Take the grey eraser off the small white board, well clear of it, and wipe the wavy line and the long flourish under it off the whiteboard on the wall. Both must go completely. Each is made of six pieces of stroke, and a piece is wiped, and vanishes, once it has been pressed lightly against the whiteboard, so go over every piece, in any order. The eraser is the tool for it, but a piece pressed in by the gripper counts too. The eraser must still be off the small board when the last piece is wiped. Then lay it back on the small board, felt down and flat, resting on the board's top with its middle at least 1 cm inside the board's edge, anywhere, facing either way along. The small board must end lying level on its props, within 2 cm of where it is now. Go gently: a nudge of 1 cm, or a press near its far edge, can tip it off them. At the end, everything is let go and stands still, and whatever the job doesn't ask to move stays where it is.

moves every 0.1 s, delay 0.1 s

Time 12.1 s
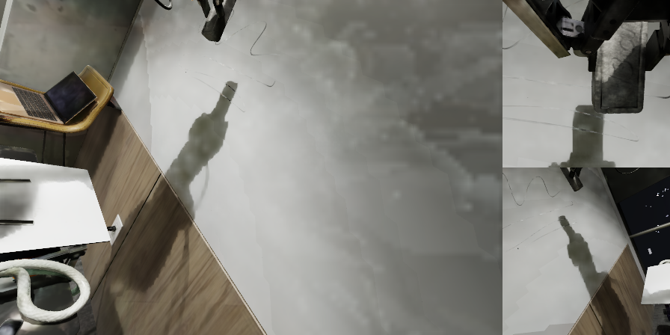C514 R449466405564550558426520565049e348460270

R505494502
R504496500499501497490
R503497498499501497490
R503497498499501497490
R503497498
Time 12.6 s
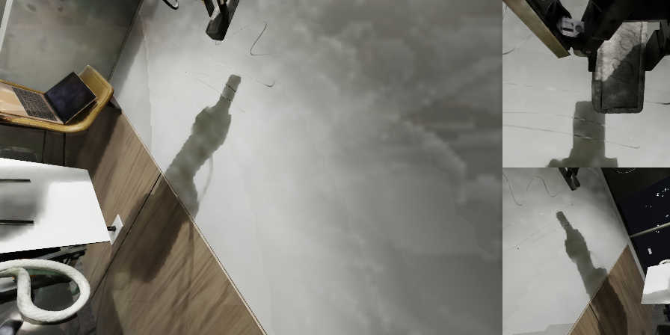C514 R450465407565550558427521565049e349459272

R502498498
R501498498
hold
R499499498
R499500498
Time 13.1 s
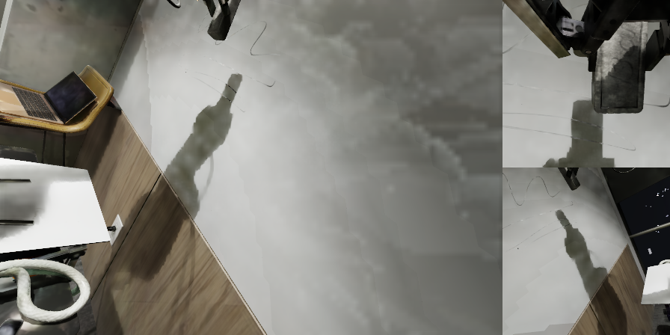C514 R451464407566549557428522565049e348459273

hold
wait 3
R500502499
R500502499
R500502499
R500502499
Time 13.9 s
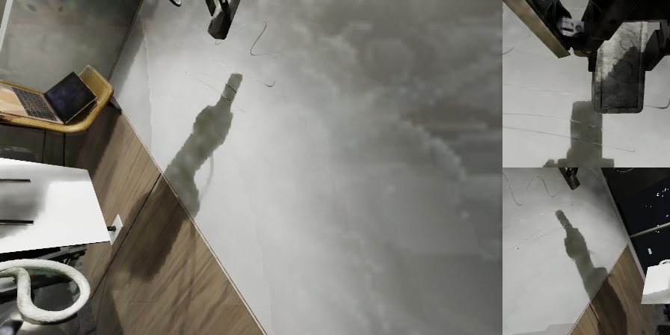C514 R450464407566549557427523565049e348459273

R500502499
R500502499
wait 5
R511500501
R524500504499500499490
R538500508498500498490
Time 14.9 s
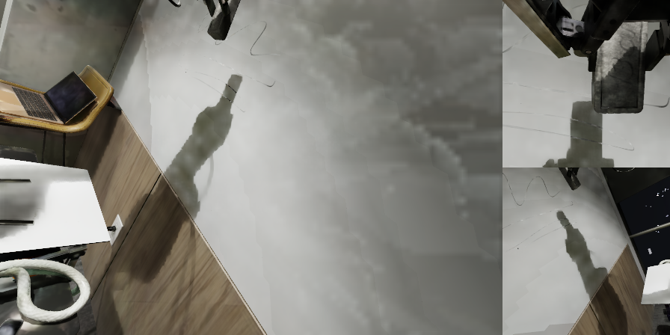C514 R451464406566549557428523565049e348459273

R549501513497499496490
R551500517496499496490
R554498521496499495490
R555495524495499494490
R554494524495499494490
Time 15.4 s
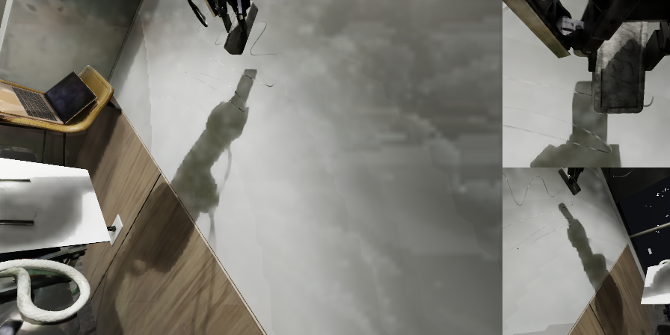C514 R467466406569548554429529564049e354455279

R555494526495499494490
R556494527495499494490
R551494526496499494490
R547495526497499495490
R544495526498499496490
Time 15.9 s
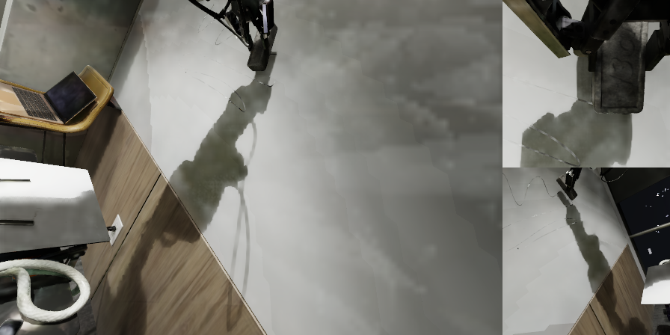C514 R484466409572547551432538562049e364451289

R533495526
R523494526
R509492528
R498489529501499500490
R486485533502500502490
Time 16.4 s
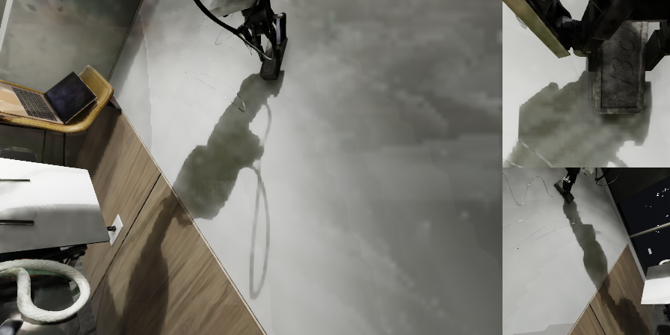C514 R493466414573546550432542561050e371449295

R476482540503500503490
R469480546504500503490
R466482547504500503490
R466485546504500504490
R469488544504500504490
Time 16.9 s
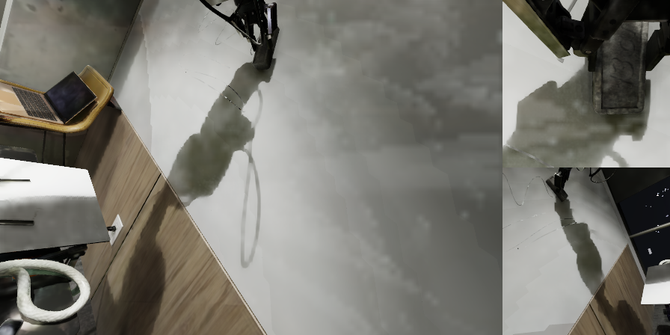C514 R482461423572546551431540561050e370449296

R471491543504501504490
R472493543504501504490
R472495543505501506490
R472496544506501508490
R473497545507501509490
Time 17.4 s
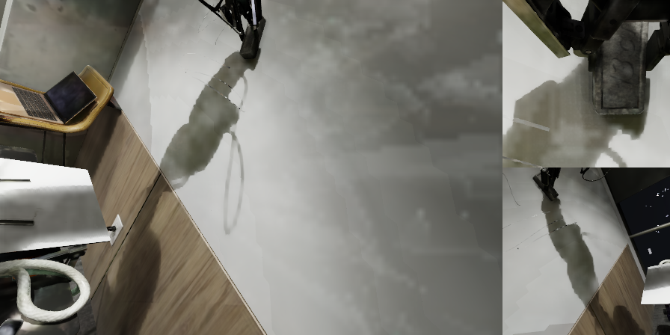C514 R470459434571547553430537561050e370450299

R472497546508501509490
R471498548509501510490
R468499548509501510490
R467499548509500510490
R466500546509500511490
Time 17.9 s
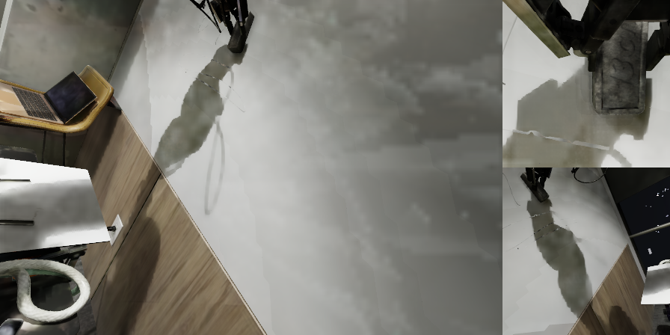C514 R458459446568548555428527564050e372450302

R466500545509500511490
R467500546508500511490
R467500545508500511490
R467499546508500511490
R466499544509500511490
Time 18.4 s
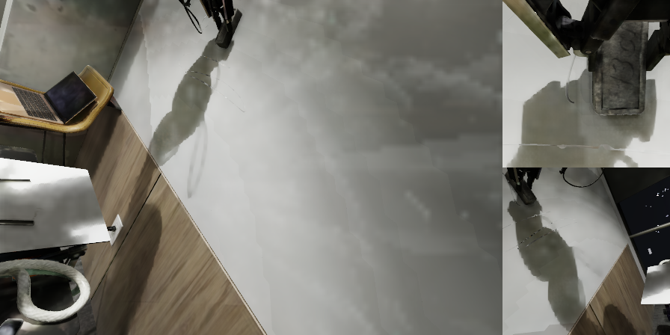C514 R444460458563549560426515565050e375450306

R465498543509501512490
R465497543509501512490
R466496543508501512490
R468495544508501512490
R470494545508501512490
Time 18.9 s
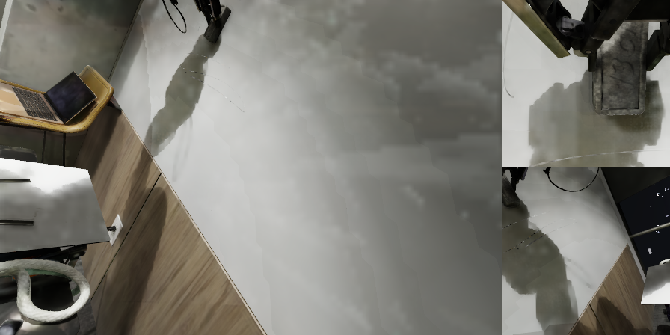C514 R429460472557549566424501566050e381451313

R470495545508501512490
R470495547509501512490
R471499546509501512490
R475503544508501512490
R481505538506501511490
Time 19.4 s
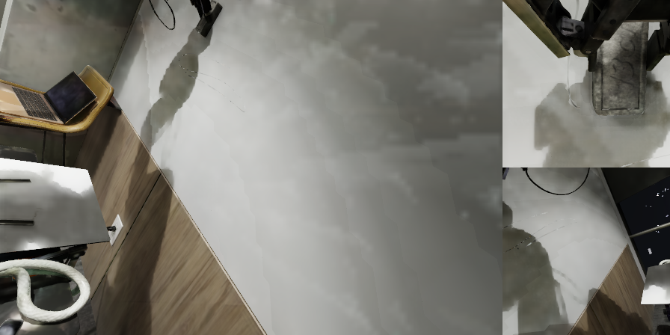C514 R416458483553549570425488565050e387454322

R487508534505501509490
R492510530505501508490
R494512526505501507490
R497512524504501507490
R498512521503501506490
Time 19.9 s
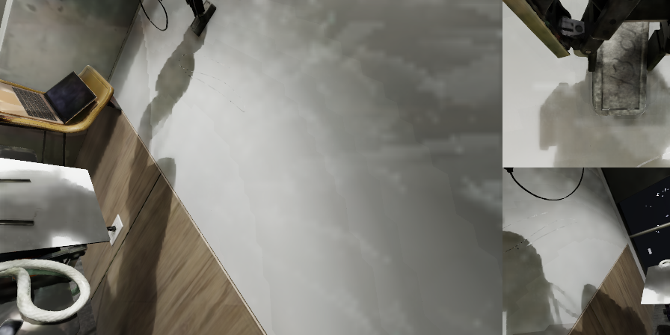C514 R409460490550549572426481564050e389456328

R499512521503501505490
R501512520503501505490
R502513520503501505490
R503513520503501505490
R504511519503501504490
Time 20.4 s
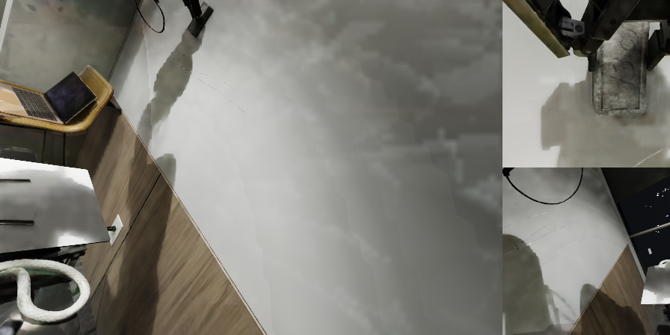C514 R407463492549549572426479564050e390457329

R505510517503500504490
R505509515502500504490
R504508513502500503490
R500500500500500500490
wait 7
R501508500501500502490
R501516501502501503490
R501530502502501503490
R500542503502501504490
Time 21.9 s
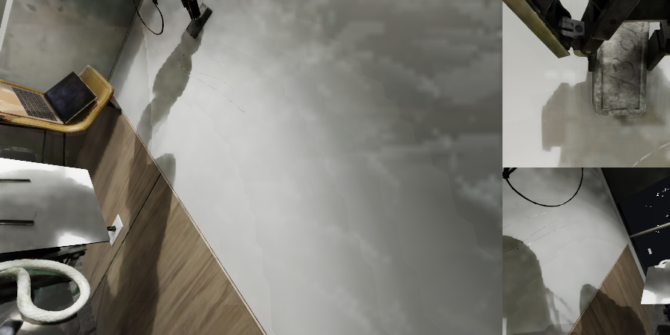C514 R406464492548549573426478564050e390457330

R499549504502501503490
R498552504502501502490
R499552503502502502490
R500551503502502502490
R502550502
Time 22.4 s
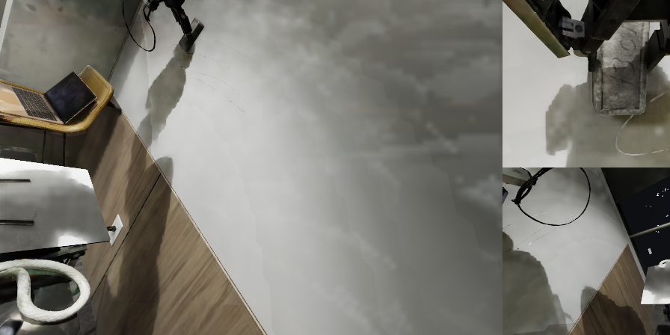C514 R405481493547550573427476564050e391457329

R504549500
R510546495500501499490
R517543490499501498490
R526531483497501496490
R534520476497501495490
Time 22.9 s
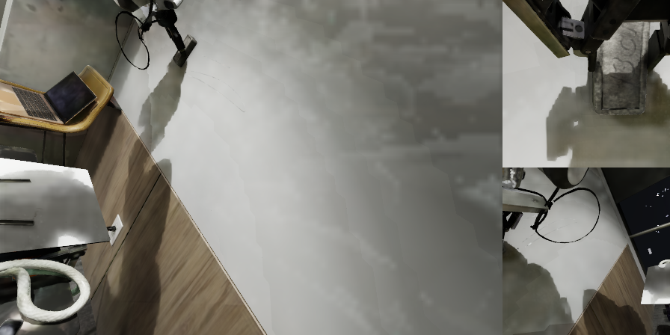C514 R408498492548550572426478564050e391457329

R539509468496502493490
R544502464495502492490
R546498462494502491490
R546497460494502491490
R545496461493502491490
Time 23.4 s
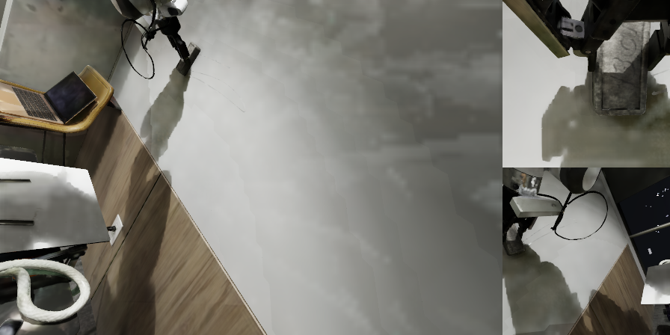C514 R419501483552550569425488565050e389454323

R544497461493502492490
R543498462493501492490
R542498462493501492490
R540500462493501492490
R540501463493501492490
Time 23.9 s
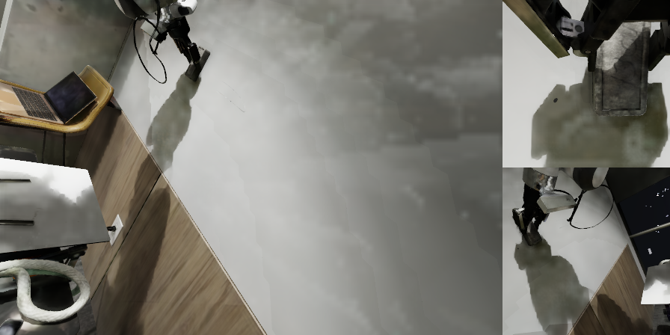C514 R432500471557550565425500566050e385452315

R538502464493501492490
R537502464493500493490
R536503464493500493490
R535503465493500493490
R535503466493500493490
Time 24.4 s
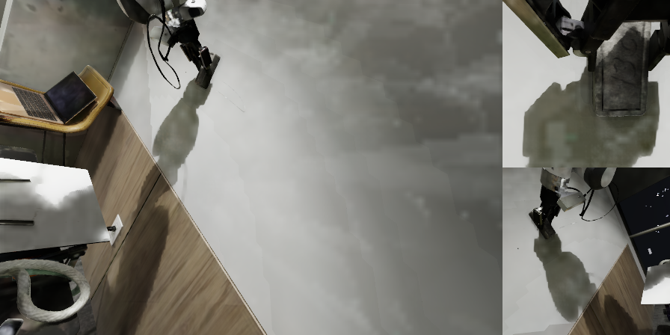C514 R448500457563550560426514566050e381450308

R533503468494500493490
R533502469494499493490
R533502469493499492490
R533501470493499492490
R533500471493499491490
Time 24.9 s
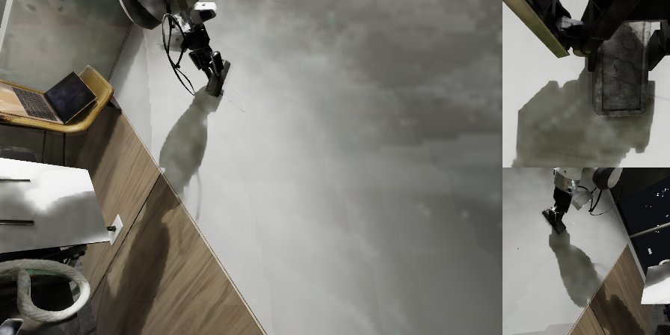C514 R462500444568549555429525565050e379449304

R533499472494499493490
R534498473495499494490
R533498471496499495490
R534498471496499495490
R534498471497498496490
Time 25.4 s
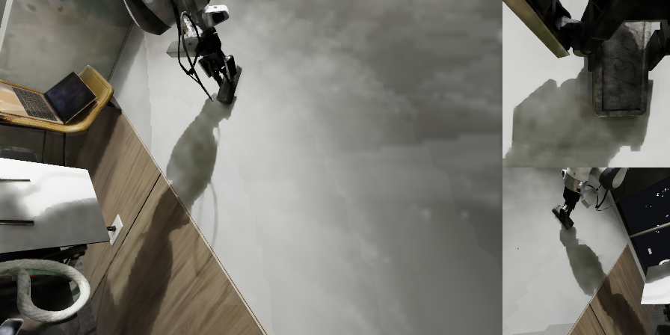C514 R476499433571548552431534564050e378449301

R533498472497498496490
R533498473497498496490
R533498474496499496490
R531497476496499496490
R527497480497498497490
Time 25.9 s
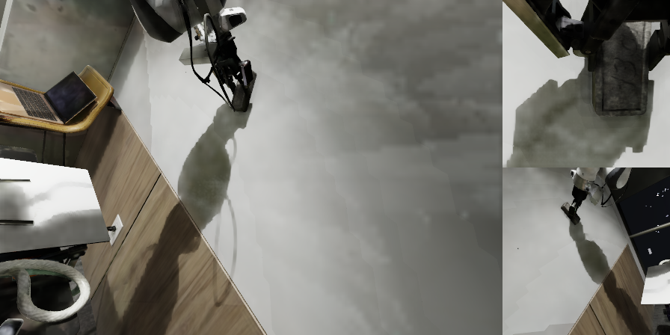C514 R490497420573546551432538563050e379449299

R521497485497498498490
R517497490
R513498496
R509498499
R507499500
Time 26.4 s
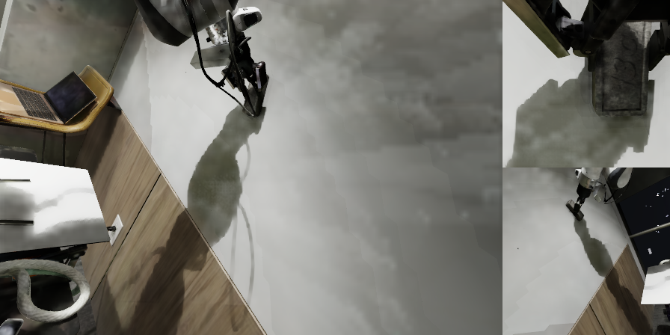C514 R498495413574545550433541562050e380449298

R506499501
R507497500
R507495501
R504497504
R501499507
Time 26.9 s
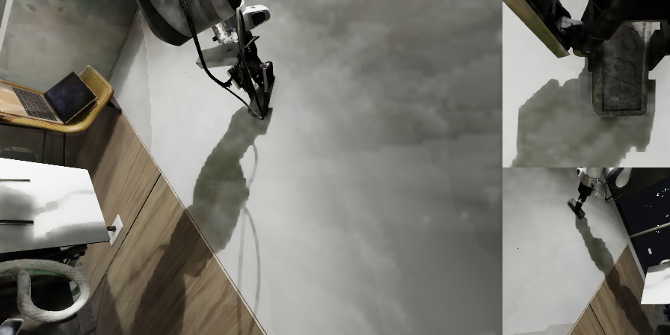C514 R502493409574546549433541562050e381449297

R499500507
R498500507
R500500500500500500490
hold
hold
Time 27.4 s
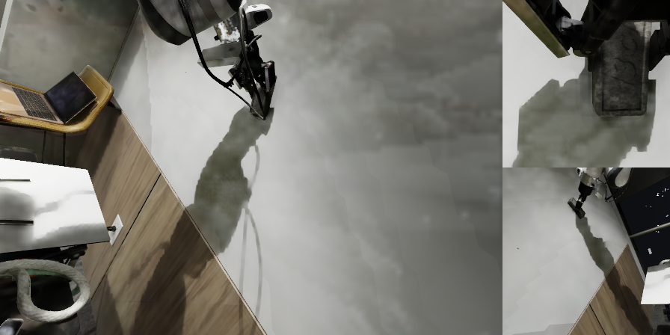C514 R503492408574546549433541562050e381449297

R497502504
R496503505
R496503505
R496503504
R498503503
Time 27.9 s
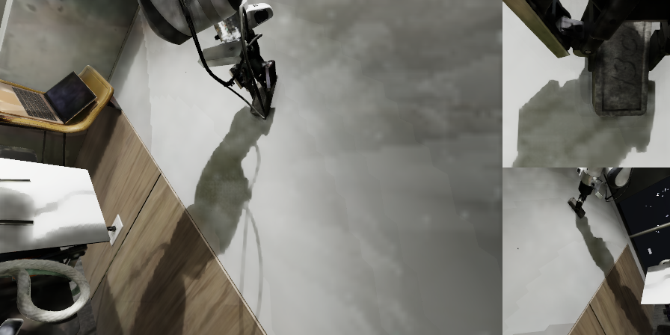C514 R503492408574546549433541562050e381449296

R500502501
hold
hold
hold
hold
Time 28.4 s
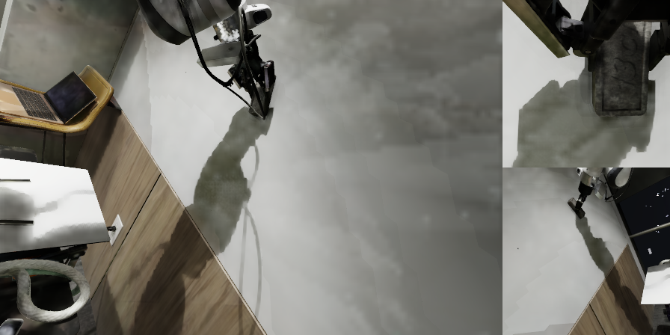C514 R503492408574546549433541562050e381449297

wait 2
R496501496
R491501491
R481503480499500502490
R472504470497501504490
R474502472497501503490
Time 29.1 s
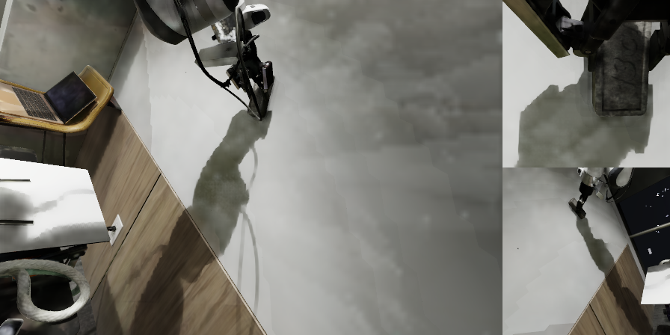C514 R501494407573547549432541562050e379449295

R468506468494502506490
R464511466492503509490
R460516463490504512490
R457519463489503513490
R456522463489503514490
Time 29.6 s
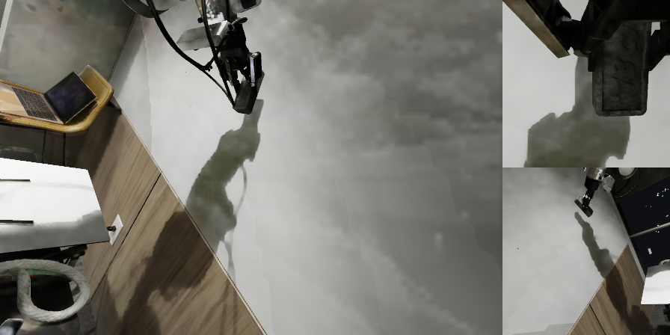C514 R493496399570555544431539561050e372450286

R457524464489503514490
R458526466489503514490
R460528469489503514490
R461529470489502514490
R462531473490502515490
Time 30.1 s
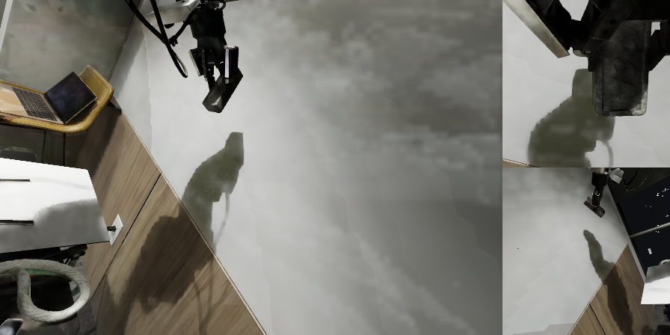C514 R477507387560574531427534560050e366453275

R463532474490502515490
R463532475490503514490
R464533477489503514490
R465534478489503514490
R466534480490503514490
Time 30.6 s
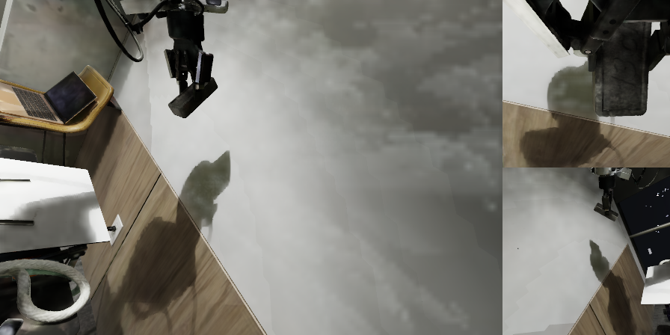C514 R464520379546587518424528559050e365454271

R467535481490503514490
R468536482490503514490
R469537484489503514490
R471538486489503514490
R473540488489503514490
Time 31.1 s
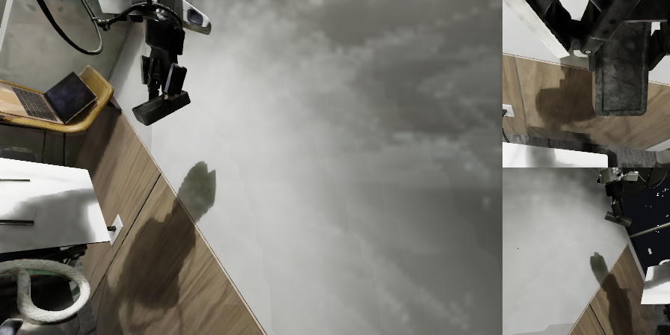C514 R453534373530595505423521560050e366454271

R475540489488503514490
R476542489488503515490
R477542490488504515490
R478542491488504515490
R479543491488504515490
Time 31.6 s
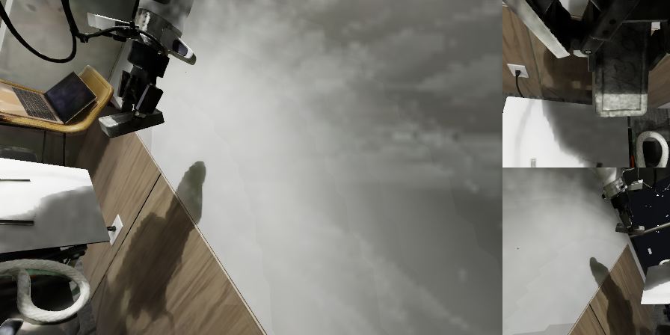C514 R443550369513599492422515560050e371451278

R481543492488503515490
R482543492488503515490
R484543493488503514490
R485543494488504514490
R486543496488504514490
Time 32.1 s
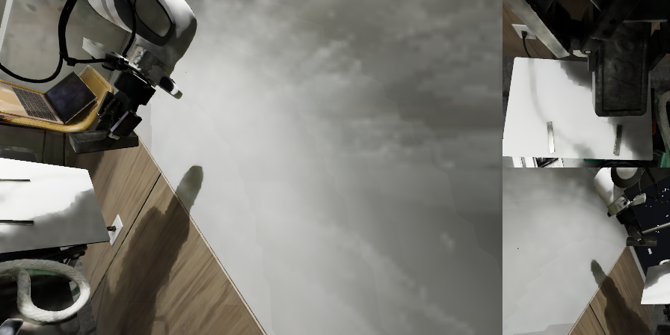C514 R436568365494598479422509562050e379449290

R489543498487504515490
R492543500487503515490
R494544501487503515490
R495545501487503514490
R497545502487503513490
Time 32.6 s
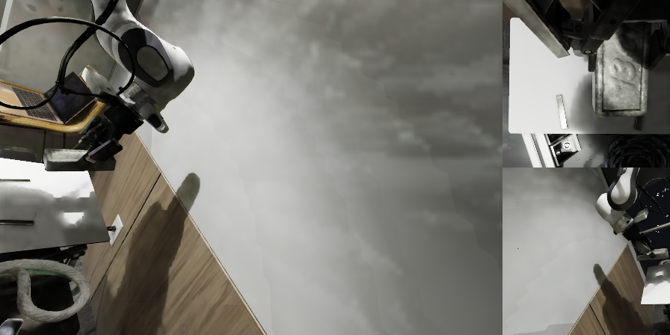C514 R430585363476592469424502565050e389451306

R499542502488503512490
R501531503490502509490
R503526503493501506490
R504520503495501504490
R505517502497501502490
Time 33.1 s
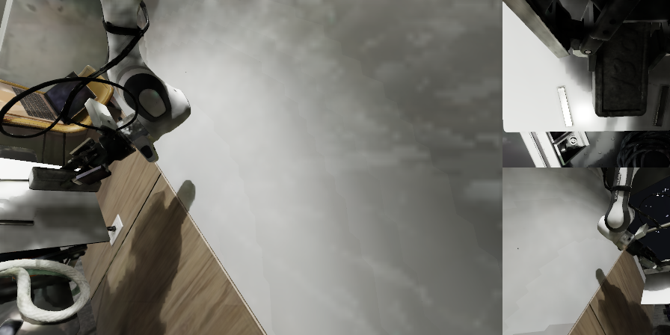C514 R427600362464585461426500567050e400456323

R505515503
R506513503
R506509503
R506508503
R506507504
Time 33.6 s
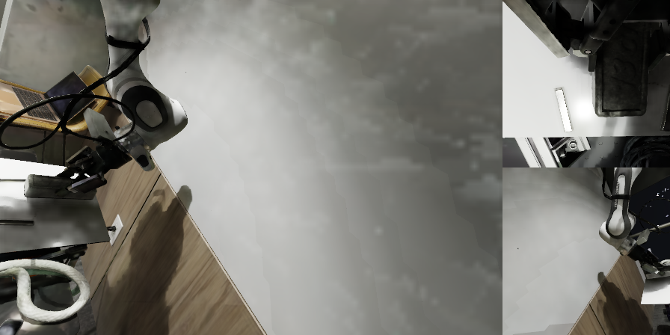C514 R427606362462583460426499567050e402459327

R506508504
R506509503
R506509503
R506506503
R506503504
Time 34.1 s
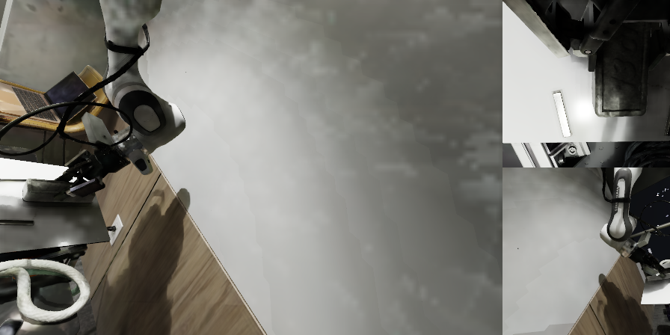C514 R427609362462583460426499567050e403460329

R506501504
R506500504
R505500504
R505500503
R504500502
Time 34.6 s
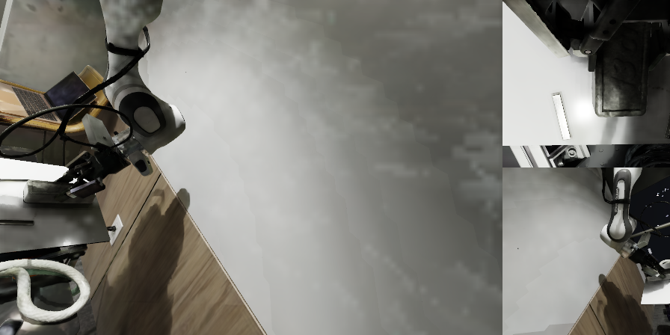C514 R427610362463584460426499567050e404461330

R503500501
R502499500
hold
R500498499
R499498498
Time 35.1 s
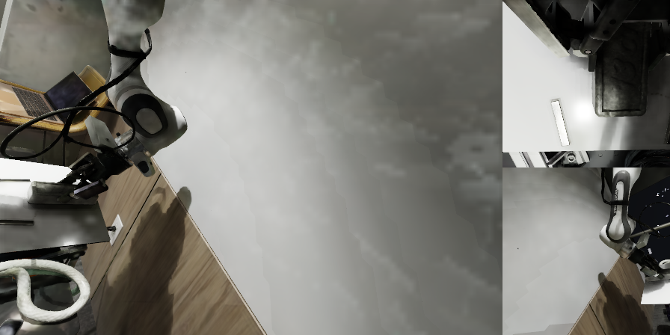C514 R429610363463584460426500568050e404461331

R498498498
R498498499
hold
hold
hold
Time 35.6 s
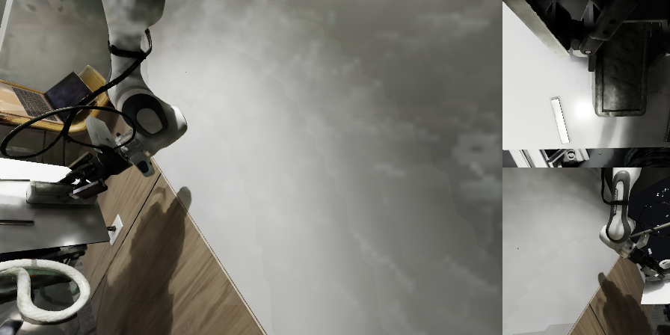C514 R428610363462583459426500568050e404461331

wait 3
R501502500
R500505500
R500505500
R500508500
R500510500
R500512500
R501514501
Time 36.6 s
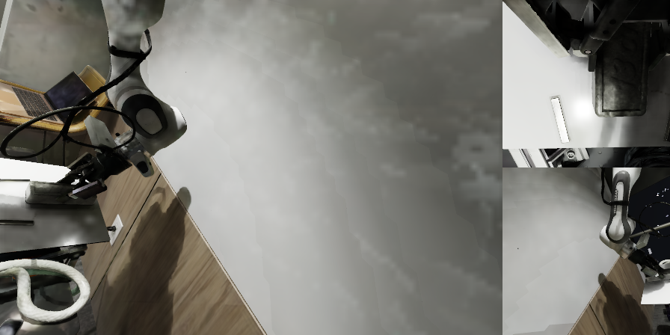C514 R428610362462583459426500568050e404462331

R502515502
R502515503
R502515504
R502514504
R500500500500500500490
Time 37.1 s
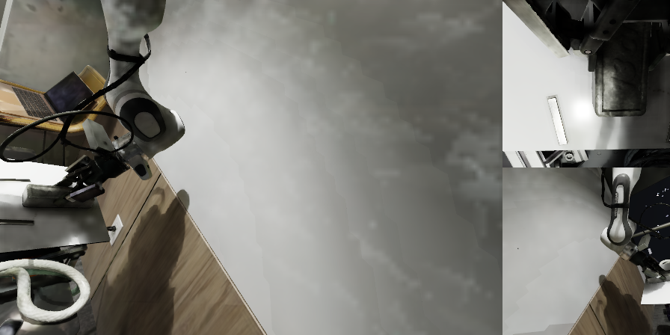C514 R428612362462582458426500568050e405463333

hold
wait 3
R500500500500500500539
R500500500500500500539
R500500500500500500539
R500500500500500500532
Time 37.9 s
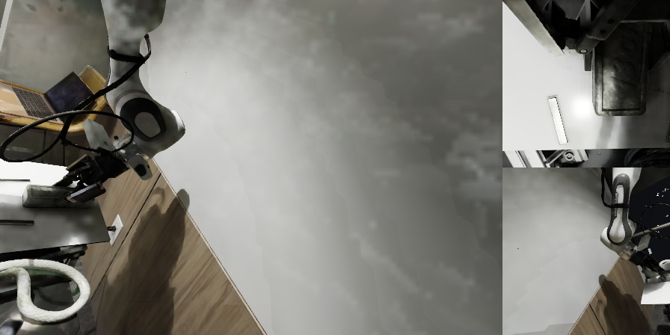C514 R428612362462582458426500568061e405463333

R500500500500500500523
R500500500500500500514
R500500500500500500505
hold
hold
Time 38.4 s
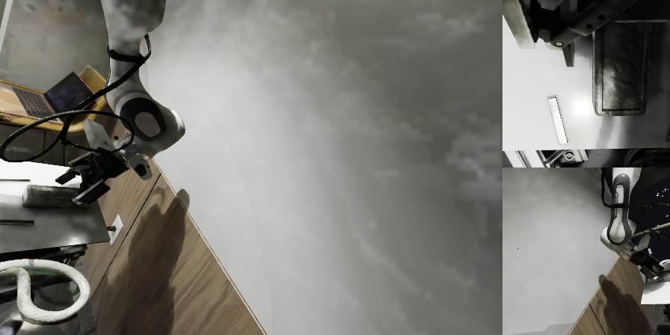C514 R428612362462582458426500568089e405463333

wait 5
R501488501
R502476502
R506453507
R510435511
R516423516
R519420519
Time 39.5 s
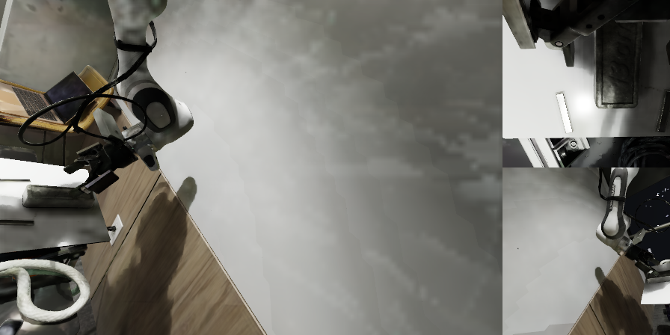C514 R429601364460581458426499568089e403460328

R519431519
R519443519
R513467512
R508486506
R503498501
